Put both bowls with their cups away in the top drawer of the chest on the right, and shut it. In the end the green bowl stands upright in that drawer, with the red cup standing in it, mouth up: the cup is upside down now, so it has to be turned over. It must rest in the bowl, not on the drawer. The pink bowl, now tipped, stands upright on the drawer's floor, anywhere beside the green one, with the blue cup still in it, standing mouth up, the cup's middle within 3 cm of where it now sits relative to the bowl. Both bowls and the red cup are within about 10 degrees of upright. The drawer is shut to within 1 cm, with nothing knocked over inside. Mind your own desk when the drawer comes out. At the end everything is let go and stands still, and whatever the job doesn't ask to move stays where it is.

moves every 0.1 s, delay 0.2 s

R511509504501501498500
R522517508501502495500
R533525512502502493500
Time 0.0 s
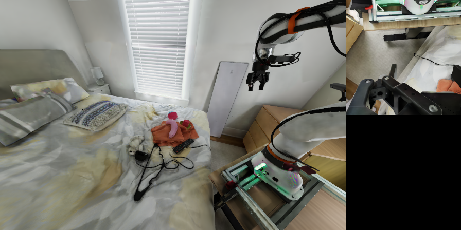C534 R630557397509596473405500467088e655488302

R540530515503503492500
R542532516503503492500
R533525513503502493500
R533524512503502493500
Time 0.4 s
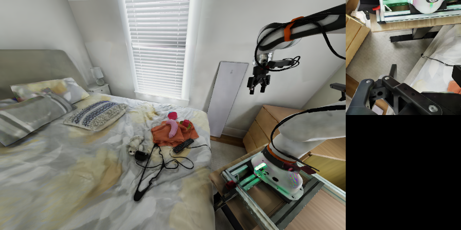C534 R637564400514595474405506470088e654488302

R535525513503502492500
R539528515503502492500
R533524513503502493500
R534525513503502493500
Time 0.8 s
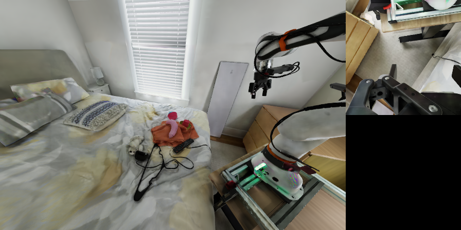C534 R647571403520595475405513472088e653487304

R535525514503502492500
R539528515503503491500
R533523512503503493500
R534524512503504492500
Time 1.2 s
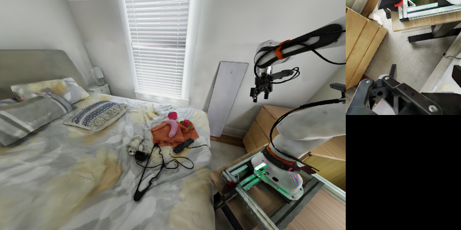C534 R656578407526594476405519474088e652486307

R535525514503504492500
R539528515504504491500
R533524513503503492500
R534525513503503492500
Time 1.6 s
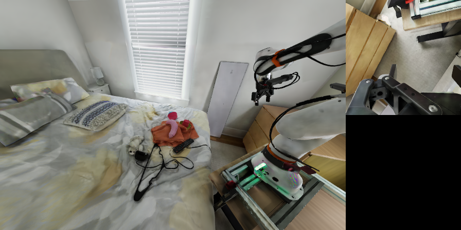C534 R666586410531592477406526477088e651485311

R535525514503503492500
R539528515503504491500
R533524512503503493500
R534525513503503492500
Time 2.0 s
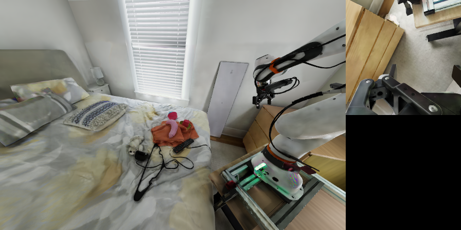C534 R675593413537590479408533479088e649483318

R535525514503503492500
R538528515503504491500
R533524513503503492500
R534525514503503492500
